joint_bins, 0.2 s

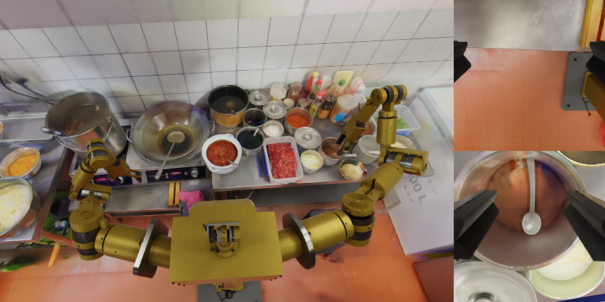R joints -34 22 84 -84 63 138 112, 436 -600 377, 1 1 -100, -97 23 -1, 57. L joints 33 49 -62 -113 -77 134 -70, 359 483 276, 2 -1 -100, 3 -100 1, 91. Camera -181 -10 1428, 52 -1 -85, -5 -100 -2

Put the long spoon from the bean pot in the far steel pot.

123 127 129 126 131 125 130 58 128 128 128 128 128 128 128 255
